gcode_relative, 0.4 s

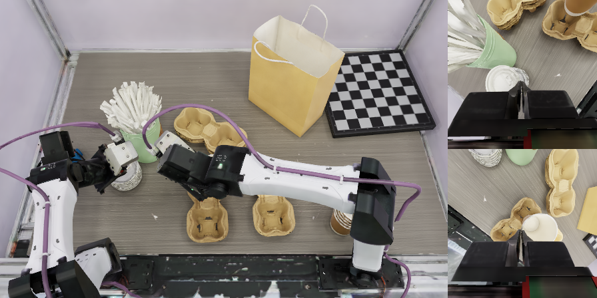R 181 86 161, 50 31 -81, 74 -64 21, 4. L 230 280 125, 52 -57 -64, -84 -49 -24, 3. Camera -176 23 951, 49 0 -87, 0 -100 -1

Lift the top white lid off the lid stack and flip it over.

T1 G91 G1 X0.5 Y2.4 Z-2.9 A-0.3 B0.0 C0.1 S0.8
T2 G91 G1 X0.0 Y0.0 Z0.0 A0.0 B0.0 C0.0 S1.3
